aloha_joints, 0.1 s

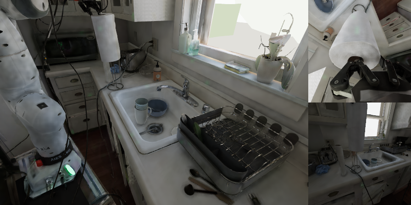R joints 10 -2 32 -87 -3 114 5, 489 433 501, 40 27 -87, -61 79 -3, 46. Camera -6 -593 559, 59 60 -54, 72 -70 1
[0.176, -0.040, 0.556, -1.516, -0.048, 1.989, 0.096, 0.55]

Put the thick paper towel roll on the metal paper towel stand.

[0.178, -0.043, 0.556, -1.544, -0.042, 2.017, 0.102, 0.08]
